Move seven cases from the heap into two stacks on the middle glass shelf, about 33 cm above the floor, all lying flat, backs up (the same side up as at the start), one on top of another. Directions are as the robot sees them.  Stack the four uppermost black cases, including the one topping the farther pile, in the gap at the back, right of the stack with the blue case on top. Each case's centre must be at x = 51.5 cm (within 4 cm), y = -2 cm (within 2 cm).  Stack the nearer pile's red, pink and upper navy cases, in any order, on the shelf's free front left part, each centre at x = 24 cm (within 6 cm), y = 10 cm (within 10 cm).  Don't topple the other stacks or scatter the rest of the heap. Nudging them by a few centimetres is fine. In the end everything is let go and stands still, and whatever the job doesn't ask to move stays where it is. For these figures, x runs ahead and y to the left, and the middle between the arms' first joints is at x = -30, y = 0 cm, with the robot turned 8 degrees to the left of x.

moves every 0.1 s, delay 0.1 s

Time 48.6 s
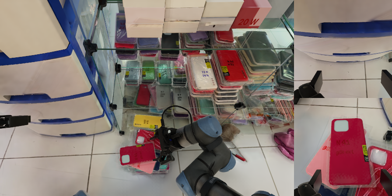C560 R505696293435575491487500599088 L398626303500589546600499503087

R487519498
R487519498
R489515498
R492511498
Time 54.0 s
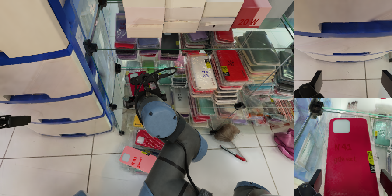C560 R497644337486573566598500521087 L398626303500589546600499503087

hold
hold
R501495496
R502489491
R506485483500495500500
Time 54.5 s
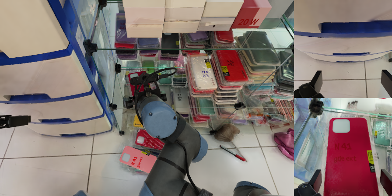C560 R497644336486574566598500521088 L398626303500589546600499503087

R508485479500490500500
R513489471500480500500
R515491466500475500500
R517494466500476500500
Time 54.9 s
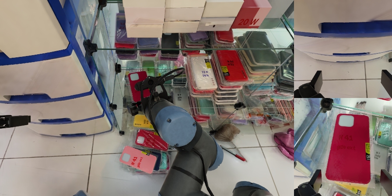C560 R500639327475574563593500537088 L398626303500589546600499503087

R516495468500481500500
R518505466500487500500
R521512460500491500500
R518529457500491500500
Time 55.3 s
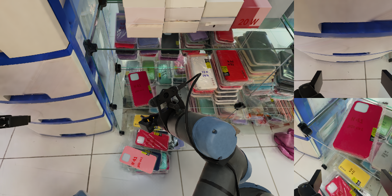C560 R506639314462574555582500557088 L398626303500589546600499503087

R513540457500488500500
R506554461500484500500
R501557464499482500500
R497562468499481500500
